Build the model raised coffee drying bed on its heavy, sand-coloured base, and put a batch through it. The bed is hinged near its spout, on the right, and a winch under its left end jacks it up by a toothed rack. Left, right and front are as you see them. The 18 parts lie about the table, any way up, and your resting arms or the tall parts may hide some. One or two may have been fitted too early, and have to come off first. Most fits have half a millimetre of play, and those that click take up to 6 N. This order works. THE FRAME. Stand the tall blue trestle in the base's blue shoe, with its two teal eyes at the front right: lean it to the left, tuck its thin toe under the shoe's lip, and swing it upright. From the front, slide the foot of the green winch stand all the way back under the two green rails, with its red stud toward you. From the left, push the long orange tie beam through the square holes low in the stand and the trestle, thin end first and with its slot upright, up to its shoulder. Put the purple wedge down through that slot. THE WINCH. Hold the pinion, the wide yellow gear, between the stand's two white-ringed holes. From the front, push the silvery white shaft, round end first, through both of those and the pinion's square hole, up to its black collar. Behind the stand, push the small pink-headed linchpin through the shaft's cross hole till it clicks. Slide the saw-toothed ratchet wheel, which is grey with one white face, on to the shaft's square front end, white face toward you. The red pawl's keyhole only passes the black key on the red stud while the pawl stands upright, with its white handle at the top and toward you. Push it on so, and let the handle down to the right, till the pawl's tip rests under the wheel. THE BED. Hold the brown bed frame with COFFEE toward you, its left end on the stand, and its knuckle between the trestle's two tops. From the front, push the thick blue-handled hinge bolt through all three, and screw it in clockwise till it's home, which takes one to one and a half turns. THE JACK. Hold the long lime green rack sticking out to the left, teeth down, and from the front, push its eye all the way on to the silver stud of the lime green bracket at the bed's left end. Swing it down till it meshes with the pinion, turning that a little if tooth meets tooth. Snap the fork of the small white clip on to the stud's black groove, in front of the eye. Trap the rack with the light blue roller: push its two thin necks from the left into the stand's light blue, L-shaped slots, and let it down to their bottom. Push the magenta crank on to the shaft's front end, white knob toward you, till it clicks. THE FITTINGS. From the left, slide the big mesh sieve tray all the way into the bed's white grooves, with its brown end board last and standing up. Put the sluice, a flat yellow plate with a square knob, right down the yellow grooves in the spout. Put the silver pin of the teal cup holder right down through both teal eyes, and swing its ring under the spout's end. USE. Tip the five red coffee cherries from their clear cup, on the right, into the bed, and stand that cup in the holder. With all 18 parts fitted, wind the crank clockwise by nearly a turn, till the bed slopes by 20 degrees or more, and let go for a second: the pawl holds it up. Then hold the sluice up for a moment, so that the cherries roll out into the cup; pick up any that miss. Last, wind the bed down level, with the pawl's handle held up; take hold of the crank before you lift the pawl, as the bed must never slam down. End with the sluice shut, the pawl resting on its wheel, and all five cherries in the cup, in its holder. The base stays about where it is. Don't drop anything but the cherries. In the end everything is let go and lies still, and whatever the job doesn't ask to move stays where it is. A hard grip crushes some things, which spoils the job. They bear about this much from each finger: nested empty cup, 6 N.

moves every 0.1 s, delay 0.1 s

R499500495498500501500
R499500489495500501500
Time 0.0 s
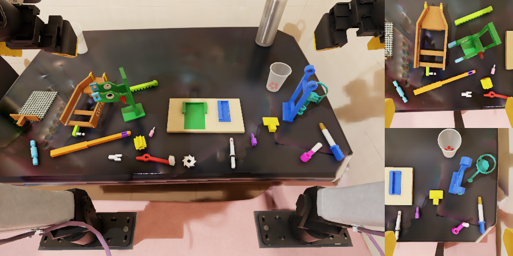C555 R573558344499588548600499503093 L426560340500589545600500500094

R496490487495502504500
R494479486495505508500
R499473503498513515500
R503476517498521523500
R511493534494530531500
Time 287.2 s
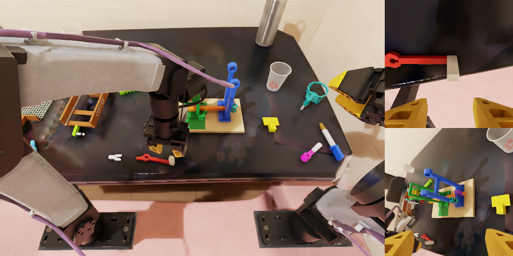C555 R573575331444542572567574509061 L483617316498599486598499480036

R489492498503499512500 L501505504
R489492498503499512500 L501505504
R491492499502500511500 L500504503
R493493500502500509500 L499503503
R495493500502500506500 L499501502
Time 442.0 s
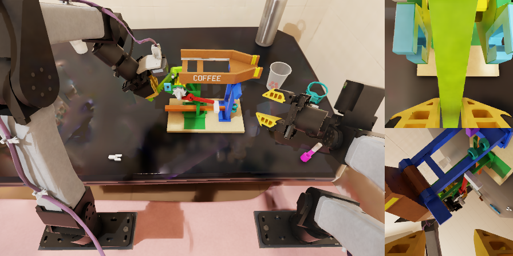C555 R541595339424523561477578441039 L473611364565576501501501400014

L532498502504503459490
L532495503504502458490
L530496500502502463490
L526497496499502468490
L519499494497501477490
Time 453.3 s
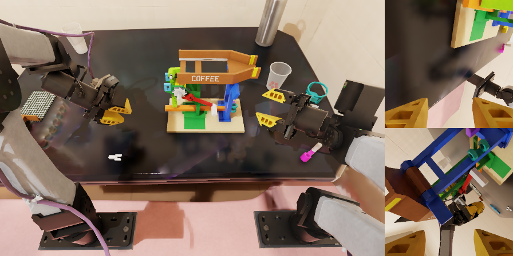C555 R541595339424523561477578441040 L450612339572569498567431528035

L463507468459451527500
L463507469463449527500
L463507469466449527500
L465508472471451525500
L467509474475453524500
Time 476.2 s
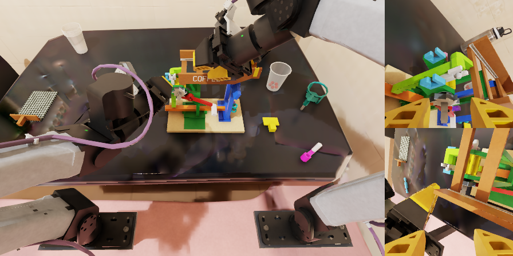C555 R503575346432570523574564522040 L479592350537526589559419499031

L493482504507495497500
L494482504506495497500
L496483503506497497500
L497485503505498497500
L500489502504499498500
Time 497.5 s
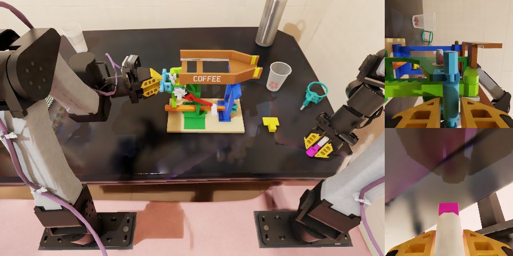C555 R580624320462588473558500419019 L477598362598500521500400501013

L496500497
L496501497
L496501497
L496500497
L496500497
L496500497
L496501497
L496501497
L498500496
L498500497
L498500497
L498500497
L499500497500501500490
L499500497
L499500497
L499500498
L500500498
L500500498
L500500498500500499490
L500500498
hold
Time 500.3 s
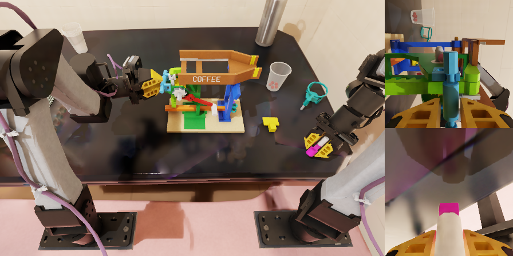C555 R580624320462588473558500419019 L477598362598499521499400501013

L501500500501497499490
L501500500501497500490
hold
L501500501
L502500501501497499490
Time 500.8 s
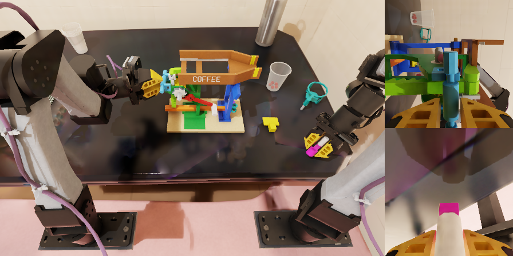C555 R580624320462588473558500419019 L477598362598498522498400500013

L502500501501497499490
L502500502501496499490
L502500502500496499490
L503500502500496499490
L503500502500497499490
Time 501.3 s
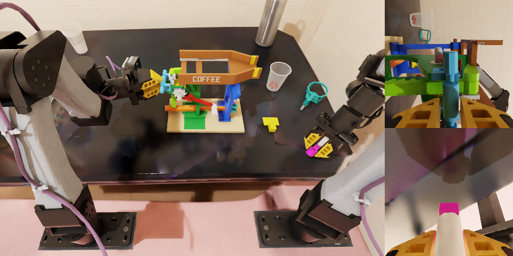C555 R580624320462588473558500419019 L477598362597498524498400500013

L503500503501497499490
L504500503501496499490
L504500503501496499490
L505501503500496499490
L506501504499496499490
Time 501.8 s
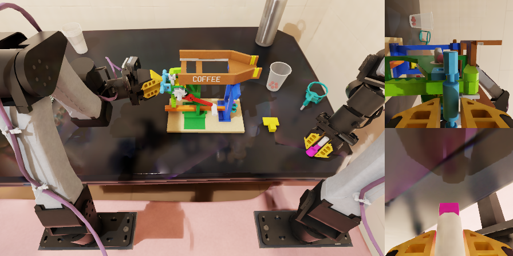C555 R580624320462588473558500419019 L476598362597497524497400499013

L508501503499496499490
L510501503499497499490
L511501503500497499490
L512500502
L510501502
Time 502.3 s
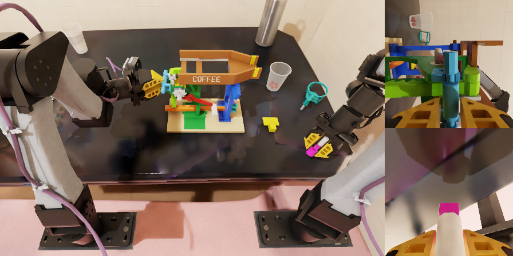C555 R580624320462588473558500419019 L478599362597497525497400500013

L508501502
L508500502
L508500502
L507500502
L506500502
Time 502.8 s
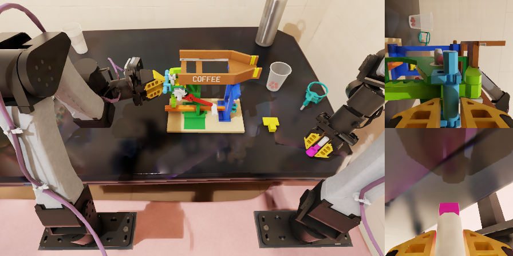C555 R580624320462588473558500419019 L479599362597497525497400500013

L503500502
L503500502
L502500502
L500500502
L499500502
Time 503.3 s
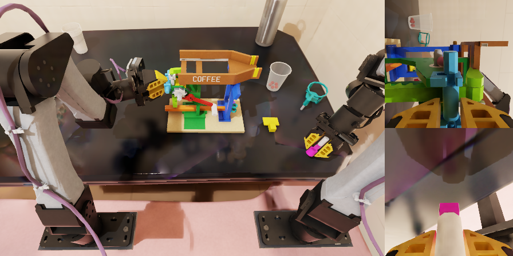C555 R580624320462588473558500419019 L480599362596497526497400500013

L499500502
L499500502
L500500502
L499500502
hold
L500500502
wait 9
L499500500500501500490
L500501500
L500503500
L499505500
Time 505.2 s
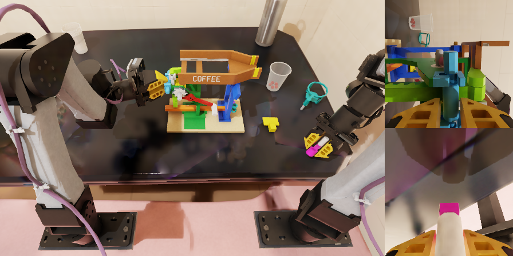C555 R580624320462588473558500419020 L480600362596497527497400500013

L499506500
L499503500
hold
hold
hold
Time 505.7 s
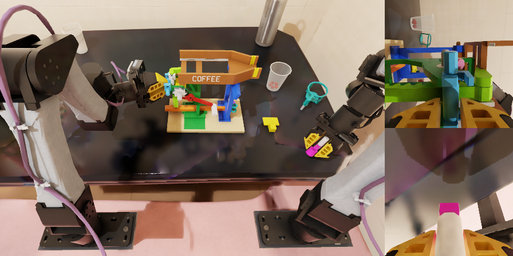C555 R580624320462588473558500419020 L480601362596496527497400499013

R498495497498500500490 L499501500499501500525
R496491494497499501490 L500501500499501500525
R496485497499497500490 L498500499499501500520
R496478499501495499490 L496496498
R490472504508486496490 L490494501497499500500
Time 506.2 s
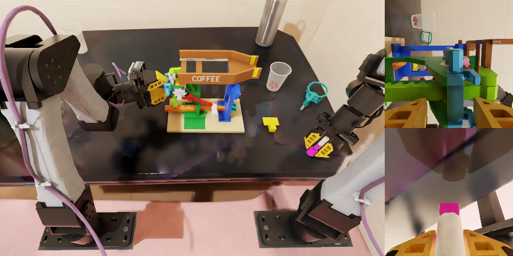C555 R580622320462588473558500419019 L480602361597497526497400500036

R482467507514477493490 L485492504495498501500
R468463507521466490490 L484480511495496502500
R461463506525460489490 L484465518498494502500
R457467501526458488490 L488449523506492504500
R457473497527459488490 L491445525510491506500
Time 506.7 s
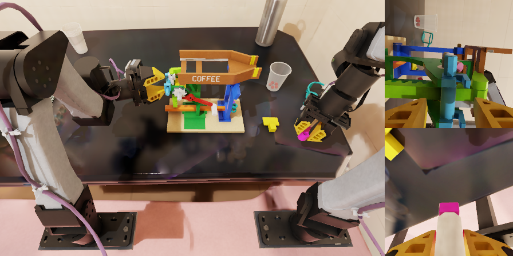C555 R566609325479597488586513451019 L478596364596500527498400505036

R462479501528465487490 L492455526511489510500
R466481508530470488490 L492466528511486513500
R464480518534477489490 L492476526512485519500
R459477526538482492490 L492481522513485524500
R455474529538491497490 L493483511515488531500
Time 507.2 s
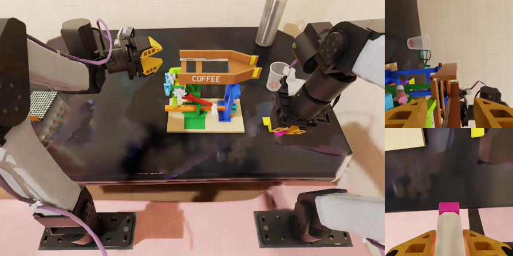C555 R547600323489598515599511499019 L477582374593509537513401490036

R454470533538499502490 L493485502516491535500
R452468533535505508490 L490490487516497540500
R450467532533509513490 L488496476515501543500
R449465531530511517490 L484498460514508546500
R448462530529513521490 L482497448513514547500
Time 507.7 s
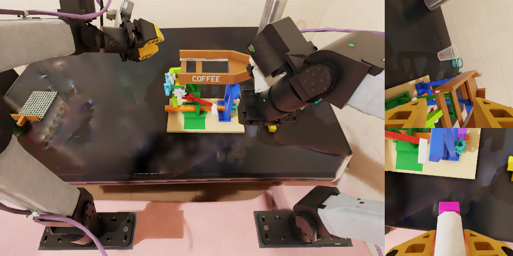C555 R527593328481588544598515512019 L476577373582539542553420472036

R449460530529515524490 L481491440512519545500
R449459530528516526490 L480486436511521541500
R447461529527516528490 L481485439509520534500
R444461528527516530490 L482483444508518528500
R445464525527516531490 L485484458507513520500
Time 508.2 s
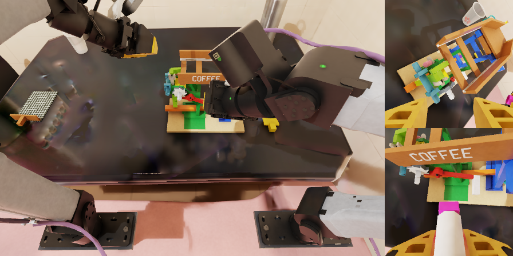C555 R507585332468569565594534510019 L472571356567567532571453447036

R447466523527516531490 L489484469506509514500
R454469523528518531490 L491487479505505509500
R460470522528520532490 L492489485504502506500
R471477521529523532490 L493489488504501504500
R480482520529526532490 L494488490504500503500
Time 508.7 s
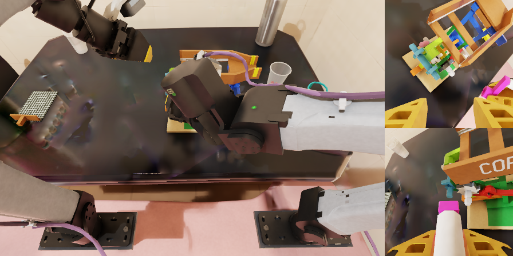C555 R488586336465544583586550509019 L471570350563573527570461441036

R493497514527526528490 L494487491504499502500
R502507508524526525490 L494487492504499502500
R511510504520522522490 L495487493504499502500
R515508502517519519490 L496492496503499501500
R515501506513514516490 L497498499
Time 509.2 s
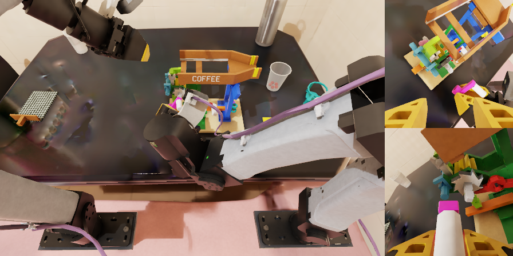C555 R486601339480522596582558503020 L470566348562572530571465439036

R512498508510509512490 L498503501
R511491512508508509490 L500503501
R513489515506508508490 L500503501
R512487513505507507490 L500503501
R509487508505506506490 L500503501
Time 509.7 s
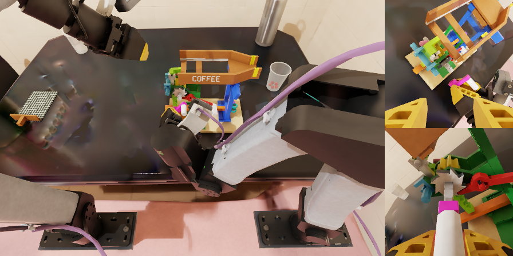C555 R488604343486517598579561501020 L470566348562573531571465439036

R505488503505504505490 L500503501
R504489502505503505490 L500503501
R504489502504503505490 L500503501
R505489501504503505490 L500503501
R505491501504503505490 L500503501
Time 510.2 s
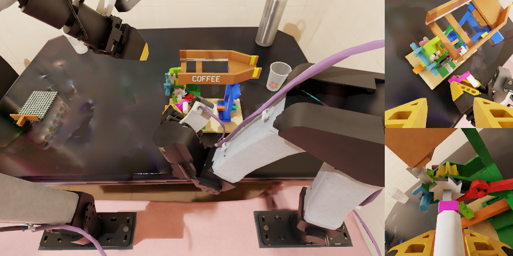C555 R488603343486515598578562501020 L470566348562573531571465439036

R505492501503503504490 L500503501
R504495501502502503490 L500503501
R502498500 L500502501
L500502501
hold
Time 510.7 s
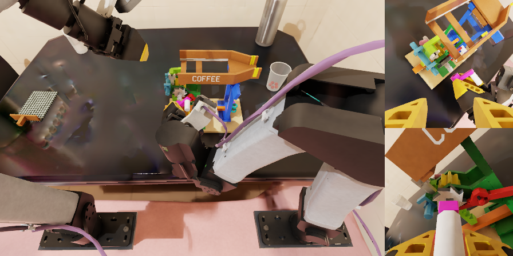C555 R489600343488512599576565501020 L470567347562573530571465439036

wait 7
R500501501
R500501501499500498490
R500501503
R500501504
R500500505
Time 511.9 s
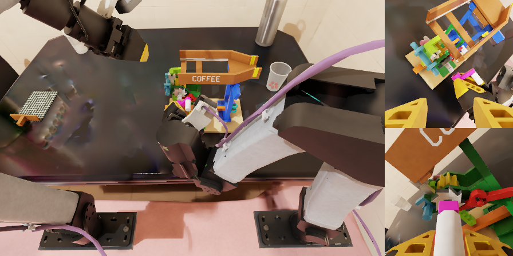C555 R490601344489512599576565500020 L470567348562573530571465439036

R499500505500500498490
R498500503
R496500502
R496500501
R496500501
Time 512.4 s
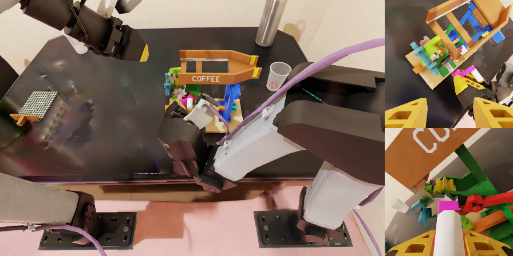C555 R491601345491512599577564500020 L470567348562573530571465439036

R496500501
R496500501
R496500501
R496499501
R496498501
R496498501
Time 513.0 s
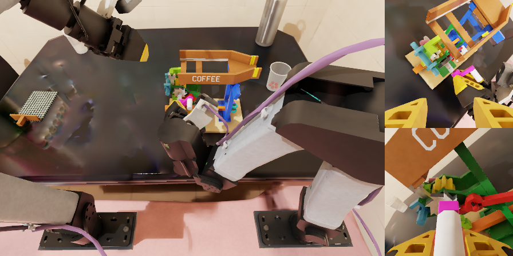C555 R491601345490512599578563500020 L470567348562573530571465439036

R496498501
R497499501
hold
hold
hold
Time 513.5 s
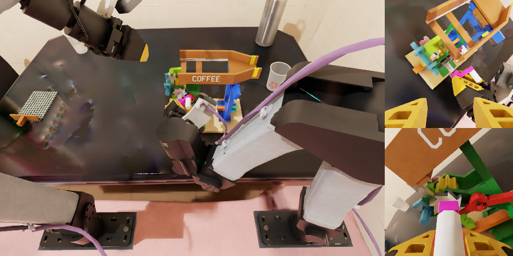C555 R490601345490512599577564500020 L470567348562573530571465439036

hold
R500499500
R500499501
R500499502
R500499502500499500490
R500500503
R499500503
R500499504
R501499504
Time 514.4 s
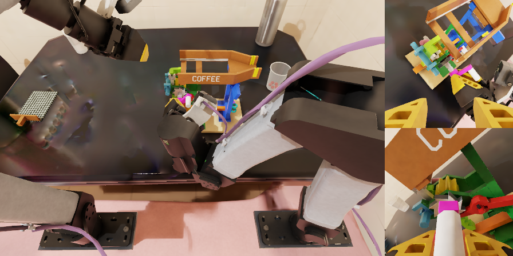C555 R490601346489512599577563501020 L470567348562573530571465439036

R501499504
R501499502
R502499502
R502499502
R502499502
R501499501
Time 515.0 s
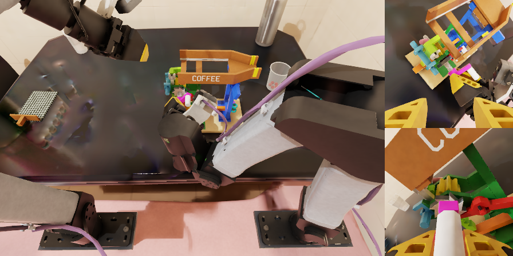C555 R490601347488512599577563501020 L470567348562573530571465439036

R501500501
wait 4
R501501501
R502501502500502499490
R500501503
R498500504
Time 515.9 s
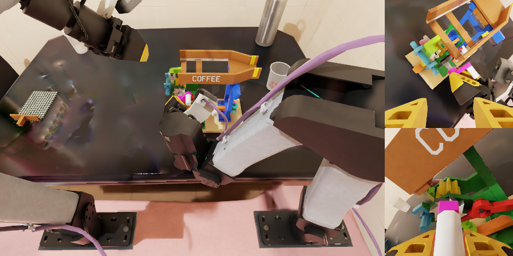C555 R490600348489512599577564501020 L470567348562573530571465439036

R499500506
R500499507
R500500504
R500500506500501499490
R501500508
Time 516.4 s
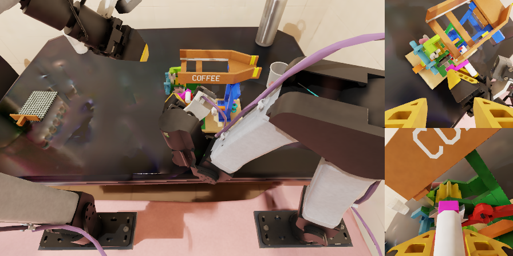C555 R490600350490512599577564500020 L470567348562573530571465439036

R501500509
R502499509500502500490
R503499509
R503499507
R503499505
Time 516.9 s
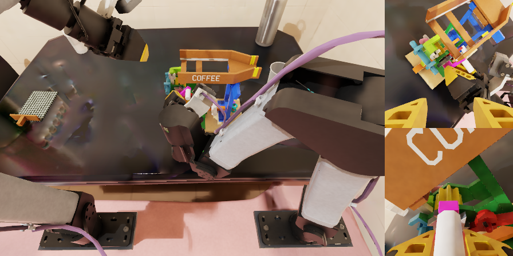C555 R490600353490512599577564500020 L470567348562573530571465439036

R503500503
R503500503
R503500503
R503500503
R503500503
R503500503
R503500503
R501500501 L499499495498501500500
R499501500500499500490 L497499490496502500500
R499501500500499500519 L489492495495497501492
R499501500500500500519 L481485500496493503492
R501501498500501500517 L472486512496486504495
